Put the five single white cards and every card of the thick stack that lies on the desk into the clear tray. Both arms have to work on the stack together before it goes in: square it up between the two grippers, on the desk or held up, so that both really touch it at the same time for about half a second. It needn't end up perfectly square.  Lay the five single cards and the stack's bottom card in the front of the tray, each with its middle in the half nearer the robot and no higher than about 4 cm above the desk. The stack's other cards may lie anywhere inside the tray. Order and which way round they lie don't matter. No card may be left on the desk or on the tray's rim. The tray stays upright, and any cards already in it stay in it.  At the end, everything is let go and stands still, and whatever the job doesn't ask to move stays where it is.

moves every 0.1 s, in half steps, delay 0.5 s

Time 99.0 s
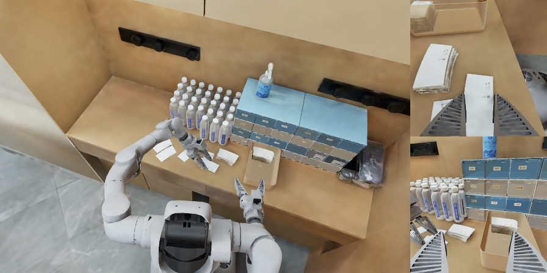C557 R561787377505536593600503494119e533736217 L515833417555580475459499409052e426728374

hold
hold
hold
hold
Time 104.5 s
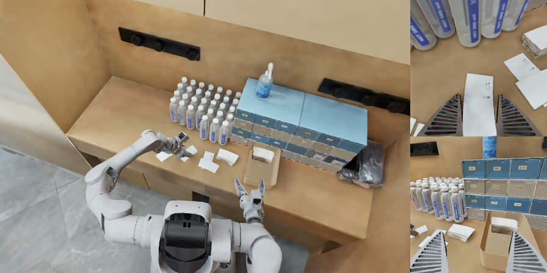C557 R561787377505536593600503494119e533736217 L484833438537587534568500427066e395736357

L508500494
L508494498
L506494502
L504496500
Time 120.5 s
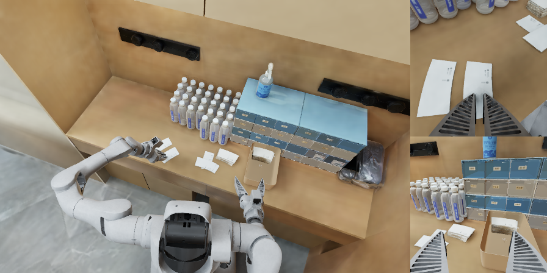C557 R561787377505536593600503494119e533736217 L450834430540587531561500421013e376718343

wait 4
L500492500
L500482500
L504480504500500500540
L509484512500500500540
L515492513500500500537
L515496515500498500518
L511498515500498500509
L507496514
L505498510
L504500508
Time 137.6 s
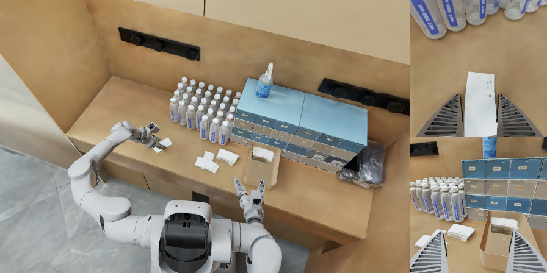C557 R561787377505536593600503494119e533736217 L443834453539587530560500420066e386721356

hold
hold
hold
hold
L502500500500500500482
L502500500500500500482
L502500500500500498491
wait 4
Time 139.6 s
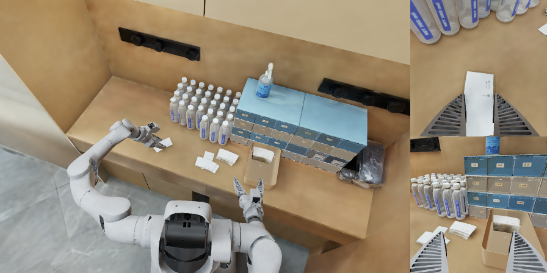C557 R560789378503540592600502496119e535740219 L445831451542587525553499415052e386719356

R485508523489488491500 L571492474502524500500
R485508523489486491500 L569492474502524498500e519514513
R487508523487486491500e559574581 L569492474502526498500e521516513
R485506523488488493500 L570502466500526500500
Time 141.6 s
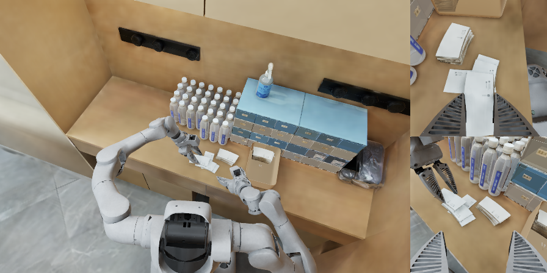C557 R539805392482574565592489538119e591770278 L502828423549587489478499402052e410722371

R496504506496496498500e536448528 L514496507504506498500
R501500512498496496500 L508502508
R499500512498496496500 L504508504500504500500
R497500510496498498500e518464533 L502510502
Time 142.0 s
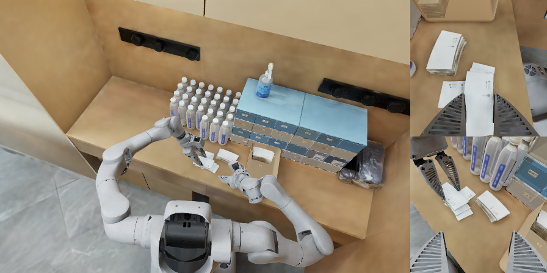C557 R541806395485580559589485542119e605759294 L507829420547587484470499405052e415722373

R499500510496498496500e522456533 L504510500500506500500
R503496516498498496500 L502510500e516490505
R503490518 L502506500e512486505
R502496508 L505494512
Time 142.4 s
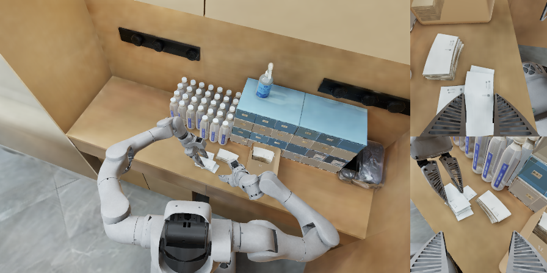C557 R540807396485581556588485545119e610752299 L509829420547587483466500406052e419721374

Re508486502 L503494510
Re508486500 L502496506
R502496504 L502496506
R500496502 L502496506
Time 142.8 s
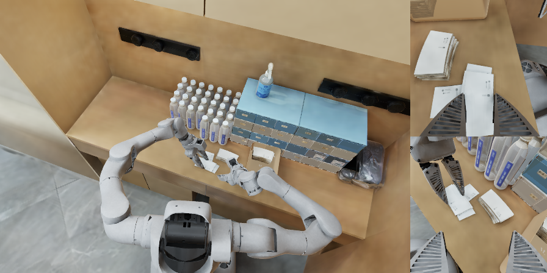C557 R540808397485583554587485547119e612748304 L509832418546587480463498407052e422721375

L502496504
hold
hold
hold
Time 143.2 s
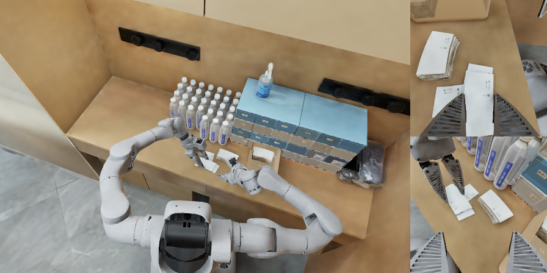C557 R540808397485584553587485548119e613746305 L510832419546587481463499407052e422720375

hold
R494504506496496498460 L500500500500502500516
R489510511494492496460 L500500500500502500516
R481512523488488493468e475508580 L500492498500494500510
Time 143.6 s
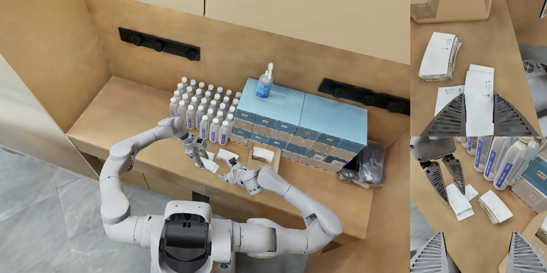C557 R540808397486583553587485548119e613746305 L510832420546587481463499407052e422719376

R474516528481484491494e466500606 L498484498502488500500
R471498556483480487500 L490470505502478498500
R465502560481478487500 L486464505502470498500
R464498564481476487500 L468468504500464498500
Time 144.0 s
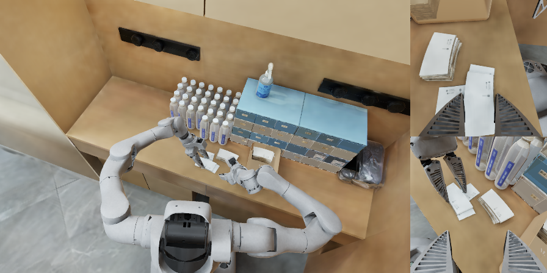C557 R539809398485584552586485549087e611747308 L510831420546587481463500407061e422719375

R461506556479476487500 L456474501500462498500
R465510550479476485500 L442486499500460498500
R475506558483478485500 L436494496500460498500
R481512551483478487500 L432498496500462500500
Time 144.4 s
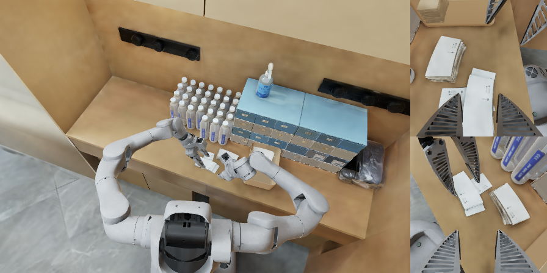C557 R534816400487593536578488561067e604747327 L511827419549586487473501404066e415718374

R484524535479478485500 L432498494500462500500
R487538523481480487500e423454557 L434498494500462498500
R487546517485484491500 L431500492498462498500
R487526513494492496500 L431500492498460498500
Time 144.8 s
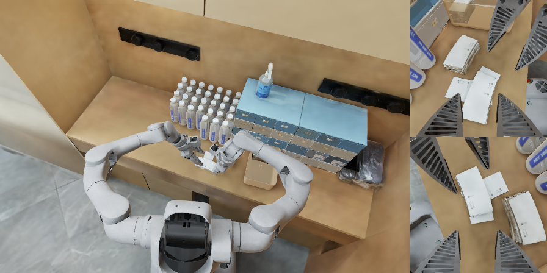C557 R527823406491598516566494575067e593736349 L504820420554584502499502400066e399716367

R490506507 L431500492500460498500
Re498470508 L431502490500462500500
Re500462508 L433502492500462500500
R497490512 L436498494500462498500
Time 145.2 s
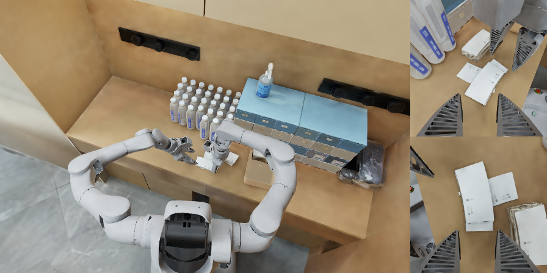C557 R526831410499600501554499584067e580724362 L493817420553583517525503403066e386717357

L438496494500462496500
R504504498 L438492496500462496500
R506504496e498462508 L442492497500464498500
R502502496e498456508 L462496500502478500500e488500469
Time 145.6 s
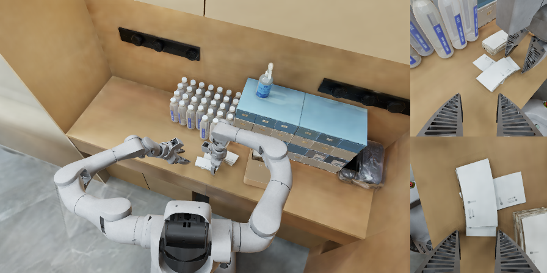C557 R525834411500600499552501585067e576722365 L481815420549581531551503414066e377716346

R495488514 L468496502502482498500e490504473
L467510486498480498500
R504504498 L467506490498480498500
R504504498e496468506 L476498497500482498500
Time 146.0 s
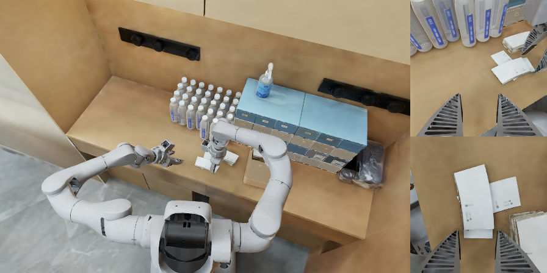C557 R525834411500600499552501585067e575719365 L469813419541581543572501430066e372713337

R502502496e494464506 L478496503500486498500
R494492508 L484496503500490498500
L486496503502490500500
R502504496 L488498501502492500500
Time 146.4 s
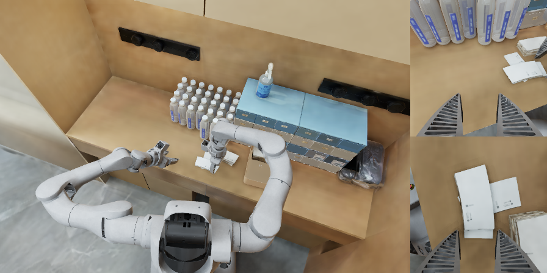C557 R524833412500600500552500585067e575715366 L463812419535580549581501441066e370712332

R504504496 L488498501500492498500
R502502498e496476504 L486498501500492498500
Re494474504 L488498501500492500500
R498494508 L494500500e500510494
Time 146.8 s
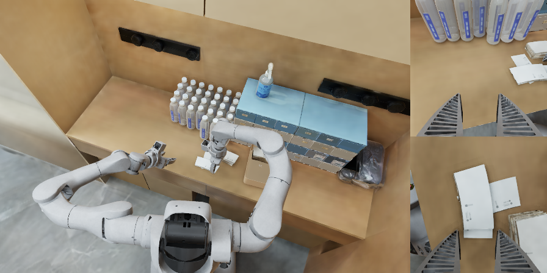C557 R524833412500600500552500585067e575711367 L459811419531579552586500449066e369710330

R502500500 Le500510494
R504502498 L499520486
L498510494
L496504500
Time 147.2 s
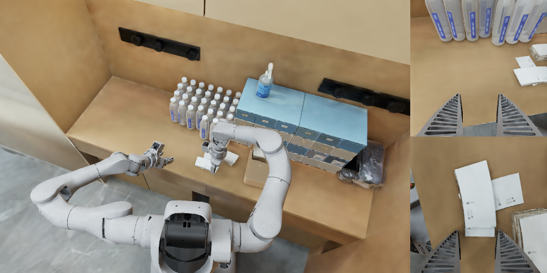C557 R525833411500600499552501585067e574710367 L457811419529579554588500453066e369709328

L498498504
hold
hold
hold
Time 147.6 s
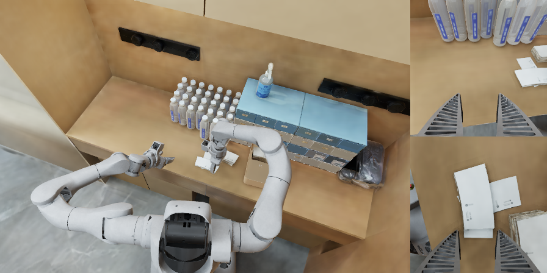C557 R524833412500600500552500585067e574708367 L457810418528579554589500454066e368710328

hold
R504504500
R506506498
R510508497500502500500
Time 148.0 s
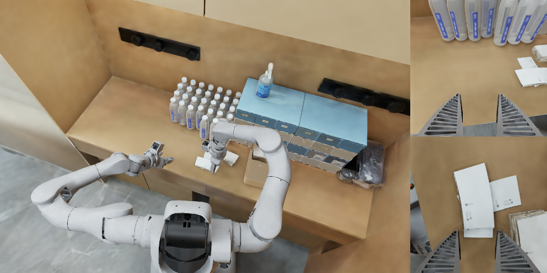C557 R525833412500600500552500585067e574708367 L456810419528579554589500454066e369710328

R508506500
R506506498
R502504496
R502504498
R502504498
R502504498
hold
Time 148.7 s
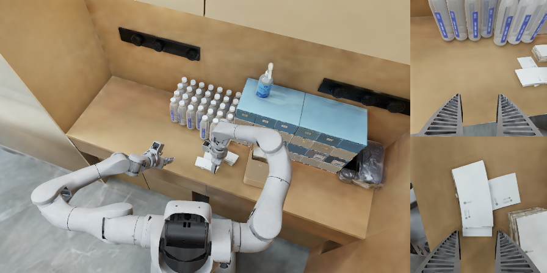C557 R526834412500600500553500585067e575708367 L456811419528579554589500454066e369710328

hold
hold
hold
R500504500
R500508500
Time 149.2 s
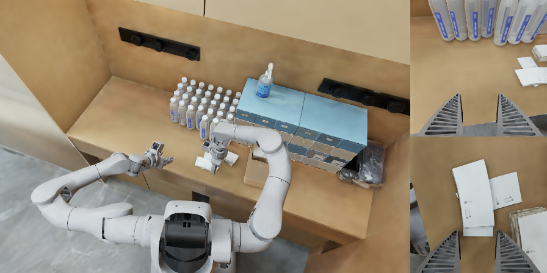C557 R526834411500600499553500585067e575709367 L456811419528579554589500454066e369710328

R500508502
R500504502
R500502500
hold
hold
R500502500
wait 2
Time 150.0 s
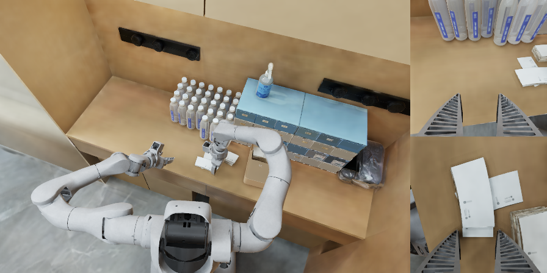C557 R526836411500600499553500585067e575709367 L456811419528579554589500454066e369710328

hold
hold
hold
R500502500
R500504500
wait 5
R500502502
hold
hold
hold
hold
R500500500500502500484
R500498500500502500484
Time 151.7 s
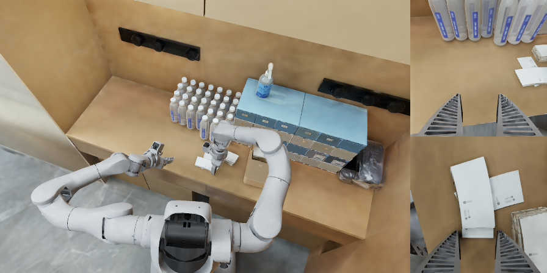C557 R526836411500600500553500585067e574710367 L456811419528579554589500454066e369710328

R498498496500500500491
R498498496
R498498496
R498498496
R498498496498500500507
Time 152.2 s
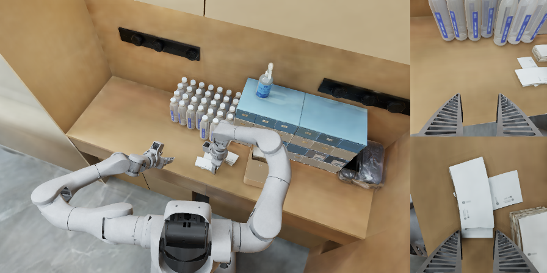C557 R526836412500600500553500585058e574710367 L456811419528579554589500454066e369710328

R498498496
hold
hold
hold
hold
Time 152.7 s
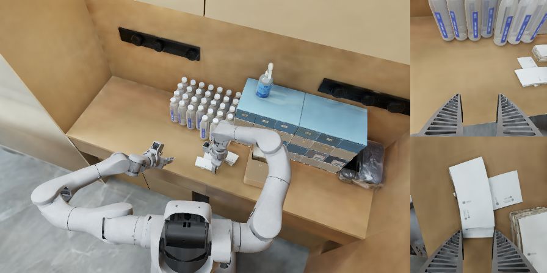C557 R526836412501600500553500585055e574710367 L456811419528579554589500454066e369710328

hold
R500496500502500504500
R500494500504500508500
R498492504509500512490
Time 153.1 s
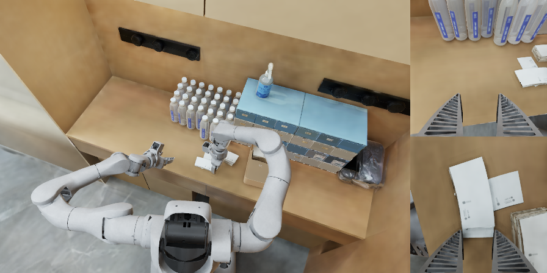C557 R526836411500600500553500585055e574710367 L456811419528579554589500454066e369710328

R498492504511500515504
R500490502511502517500
R502488502509502516500
R502484502509500514500
R500482502509500512500
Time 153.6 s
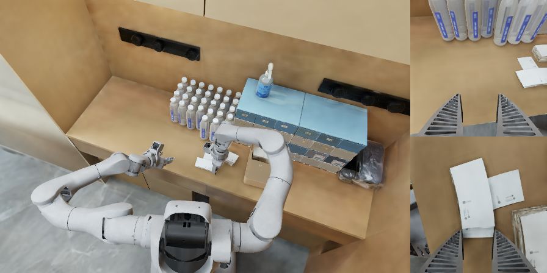C557 R526836411498600501553500585055e578709366 L456811419528579554589500454066e369710328

R500480500507502510500
R500480502504502508500
R500482504504500506500
R498484502
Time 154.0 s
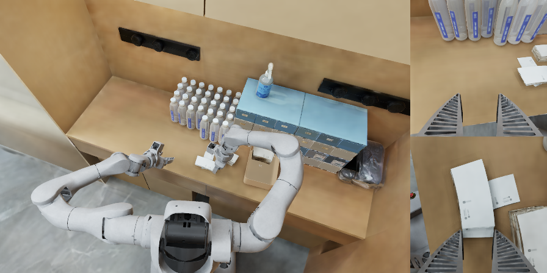C557 R526834411488599507553500585055e588708360 L456811419528579554589500454066e369710328

R498490500
R498494498
R498498498
hold
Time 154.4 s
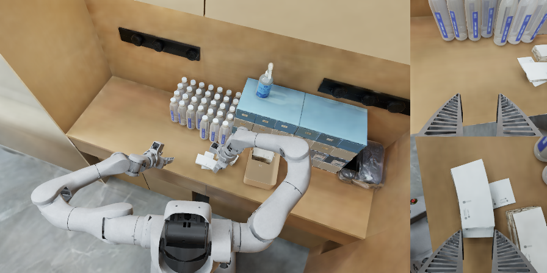C557 R526830411482598511554500584055e594707356 L456811419528579554589500454066e369710328

hold
hold
R504496498
R508492498
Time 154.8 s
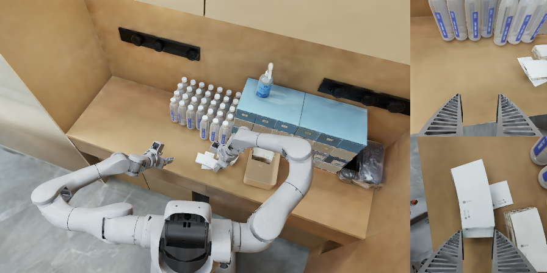C557 R526829411481598512553500585055e595706355 L456811419528579554589500454066e369710328

R520484497500498500500
R530480496
R540474496500496500500
R548470493
R554462495500496500500
R558458495502494500500
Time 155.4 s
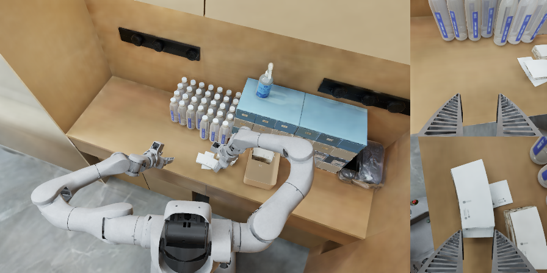C557 R527827411481597512553500585055e597705354 L456811419528579554589500454066e369710328

R560456495e537488454
R558456495500496500500e535492454
R560458495500496500500
R560458497502496500500
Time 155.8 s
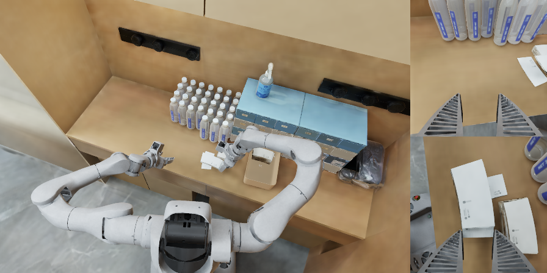C557 R535823409480597511551501586055e602702349 L456811419528579554589500454066e369710328

R560458495502496500500
R556456497502496502500
R556460497502494502500
R558464499
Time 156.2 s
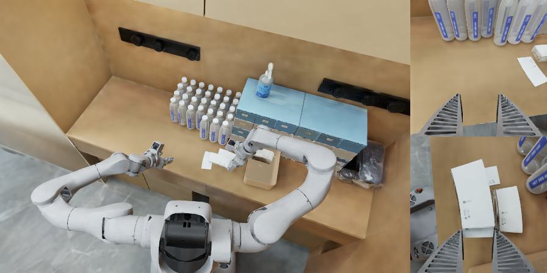C557 R546815407480598510547501588055e609699341 L456811419528579554589500454066e369710328

R560472499502496502500
R564478498502496502500
R566484498502496500500
R568488498502494500500
